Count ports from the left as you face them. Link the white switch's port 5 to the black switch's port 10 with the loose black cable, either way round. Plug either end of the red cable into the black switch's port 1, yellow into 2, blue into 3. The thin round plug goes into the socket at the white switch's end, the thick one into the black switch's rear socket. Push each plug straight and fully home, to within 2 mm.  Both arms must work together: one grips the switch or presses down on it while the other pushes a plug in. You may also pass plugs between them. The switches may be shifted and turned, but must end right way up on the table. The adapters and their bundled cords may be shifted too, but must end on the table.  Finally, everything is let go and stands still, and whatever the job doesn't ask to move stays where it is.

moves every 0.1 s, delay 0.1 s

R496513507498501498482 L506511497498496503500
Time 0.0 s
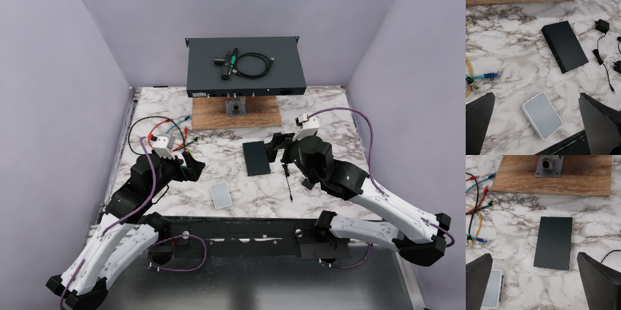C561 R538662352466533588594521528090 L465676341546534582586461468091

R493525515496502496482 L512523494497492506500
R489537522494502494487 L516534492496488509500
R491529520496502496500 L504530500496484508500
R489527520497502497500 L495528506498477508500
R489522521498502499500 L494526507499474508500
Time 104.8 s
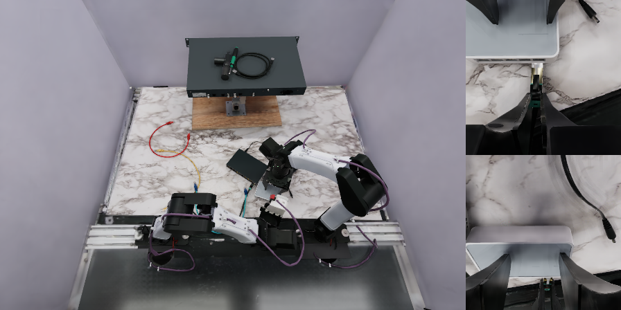C561 R542729337502600505594500466050 L537730315530549582594500466010

R519518489495500490500 L502501500
R518518489495500490500 L502501500
R518518489495500490500 L502501500
R519518489495500490500 L502501499
R519518490495500490500 L501501498
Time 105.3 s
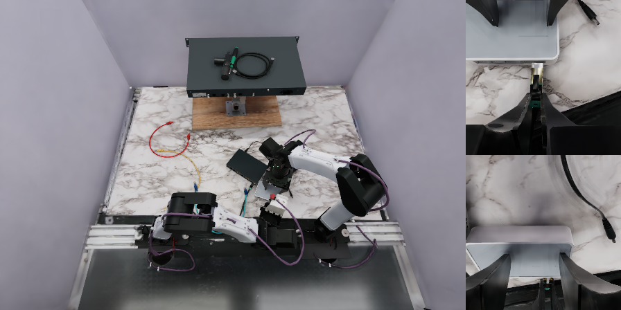C561 R542729337502600505594500466050 L537730315530549582594500466010

R519518490495500490500 L501501498
R518518489495500490500 L501501498
R518518489495500490500 L501501498
R518518489495500490500
R519518490495500490500
R519518490495500490500
R519518490495500490500
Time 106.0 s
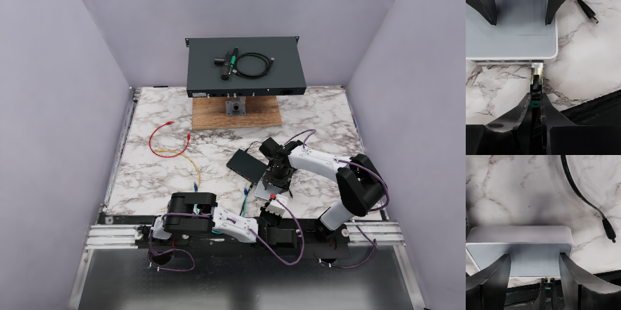C561 R542729337502600505594500466050 L538730315530550581594499466010

R518518489495500490500 L500500500
R518518489495500490500 L501500501
R518518489495500490500 L501500502
R519518489495500490500 L501499503
R519518490495500490500 L501499504
R519518490495500490500 L501499504
R519518489495500490500 L502499504
R518518489495500490500 L502499504
R518518489495500490500 L502499504
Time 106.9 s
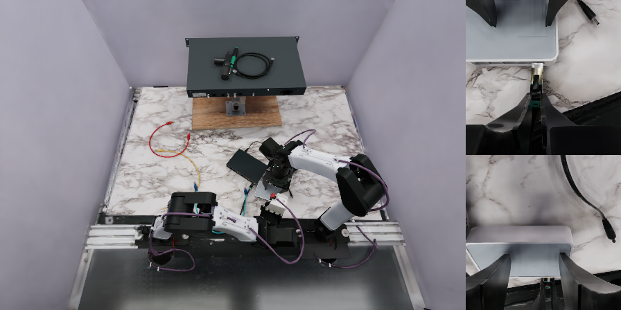C561 R542729337502600505594500466050 L538730316530550581594499465010

R518518489495500490500 L502499503
R519518489495500490500 L502499502
R519518490495500490500 L502499502
R519518490495500490500 L502499502
R519518489495500490500 L502499502
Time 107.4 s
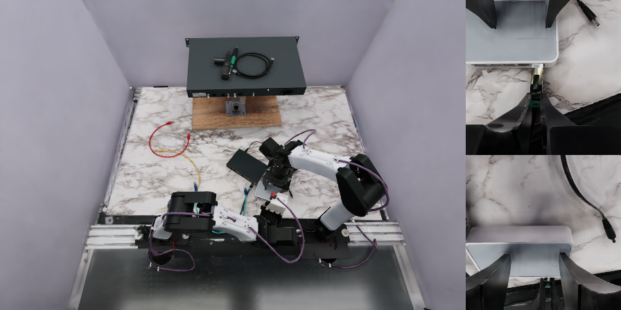C561 R542729337502600505594500466050 L538730316530550581594500465010

R518518489495500490500
R518518489495500490500
R518518489495500490500
R519518490495500490500
R519518490495500490500
R518518487494500490500 L500498504501498499491
R517519485493500491500 L500498507
R517519483492500491500 L499497509502497500491
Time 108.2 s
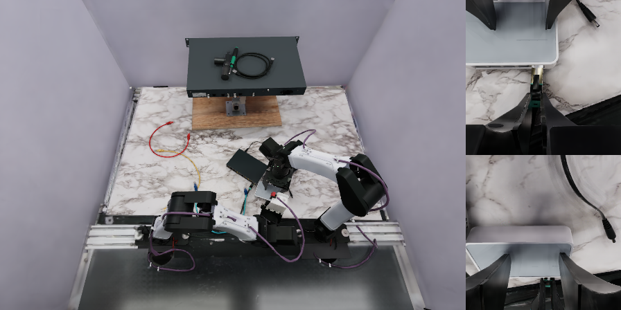C561 R543729337502600505594500466050 L538730317530551581594500465010

R517519481492500491500 L498497512503497500491
R517519479491500491500 L498496514504496500491
R516519477490499492500 L497495517504495499491
R516519478490500492500 L497495517504495499491
R515518477489499492500 L497495519505494499491
R514518475489499493500 L496494522506494499491
R515518475488499493500 L496494522506493499491
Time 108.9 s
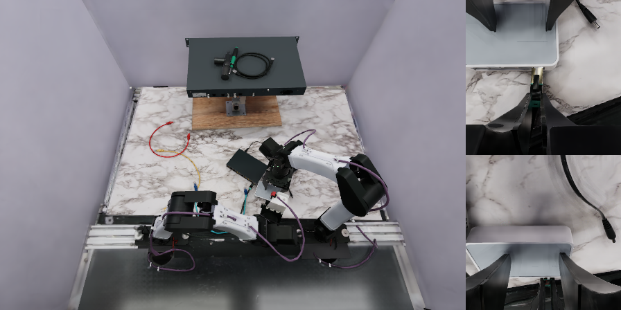C561 R543729337502600505594500466050 L538730317530551581594500465010

R515519473488499493500 L495493525506493499491
R514518472487499493500 L494493527507492499491
R513519472487499493500 L493493524507493500491
R513519472487499493500 L493493523507493500491
R513518472487499493500 L493493523507493500491
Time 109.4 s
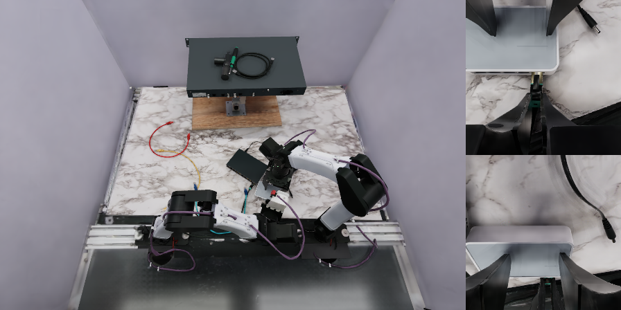C561 R543729337502600505594500466050 L539730318530550581594499466010

R513518472487499494500 L493493523507493500491
R513518472487499494500 L493493523507493500491
R513518472487499493500 L493493523507492500491
R513519472487499493500 L493493523507492500491
R513519473487499493500 L493493523507492500491
R513518472487499493500 L493493523507492500491
R513518472487499494500 L493493523507492500491
R513518472487499494500 L493492523507492499491
R511515479490499494500 L495494517505494500491
R510512485493500495500 L497496512503496500491
R509509491496500495500 L498498506501498500491
R508508495498500495500 L500500501500500500491
R509508494497500495500 L500500501500499500514
R509508493497500495500 L500500501500499500508
R509508493497500495500 L500500502500499500507
R509508493497500495500
R509508493497500495500
